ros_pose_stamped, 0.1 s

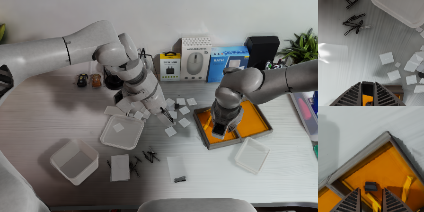R 549 -201 36, 31 -14 -94, 42 91 0, 34. L 501 5 142, 9 -40 -91, 98 21 0, 18. Camera -94 39 891, 66 0 -75, -1 -100 -1
right_pose: {position: {x: 0.5489, y: -0.2014, z: 0.0362}, orientation: {x: 0.215, y: 0.961, z: -0.036, w: 0.171}}
right_gripper: {position: 0.0342}
left_pose: {position: {x: 0.5005, y: 0.0045, z: 0.1424}, orientation: {x: 0.613, y: 0.762, z: -0.132, w: 0.162}}
left_gripper: {position: 0.0179}

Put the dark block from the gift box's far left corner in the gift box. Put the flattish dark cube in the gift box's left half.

right_pose: {position: {x: 0.5492, y: -0.2018, z: 0.0382}, orientation: {x: 0.215, y: 0.961, z: -0.036, w: 0.172}}
right_gripper: {position: 0.0364}
left_pose: {position: {x: 0.5004, y: 0.0045, z: 0.1426}, orientation: {x: 0.612, y: 0.763, z: -0.132, w: 0.162}}
left_gripper: {position: 0.0119}
